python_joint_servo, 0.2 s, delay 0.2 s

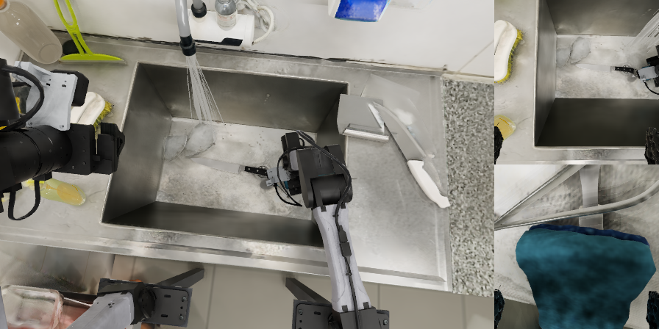R joints 15 181 108 -18 8 -93, 402 -145 43, 2 -15 -99, 95 30 -3, 94. L joints 11 77 99 -83 7 10, 280 258 694, 47 -3 -88, -1 -100 2, 94. Camera 142 0 1153, 25 3 -97, 11 -99 0
right.servo_j([0.255, 3.167, 1.891, -0.314, 0.143, -1.630])
right.gripper.move(0.094)
left.servo_j([0.197, 1.350, 1.723, -1.457, 0.126, 0.173])
left.gripper.move(0.094)

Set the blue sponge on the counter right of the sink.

right.servo_j([0.242, 3.254, 1.991, -0.307, 0.142, -1.642])
